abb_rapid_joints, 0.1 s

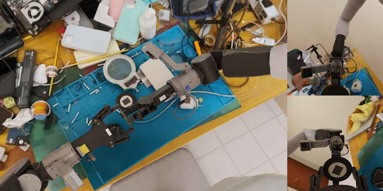R joints 67 52 -108 -93 110 12 55, 320 14 169, -12 99 1, 49 7 -87, 65. L joints -63 63 110 -103 -21 -49 -3, 318 33 172, 13 -99 0, -84 -11 -53, 66. Camera 158 52 810, 29 -15 -95, -45 -89 0
T_ROB_R: MoveAbsJ [66.9,52.2,-108.2,-92.5,109.6,12.4,54.9], vmax, fine, tool0;
T_ROB_R: g_MoveTo 65.3;
T_ROB_L: MoveAbsJ [-62.9,63.2,109.8,-102.6,-21.0,-49.1,-2.6], vmax, fine, tool0;
T_ROB_L: g_MoveTo 66.2;

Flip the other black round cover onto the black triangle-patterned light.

T_ROB_R: MoveAbsJ [67.0,52.2,-108.2,-92.6,109.6,12.5,54.9], vmax, fine, tool0;
T_ROB_R: g_MoveTo 61.2;
T_ROB_L: g_MoveTo 70.4;
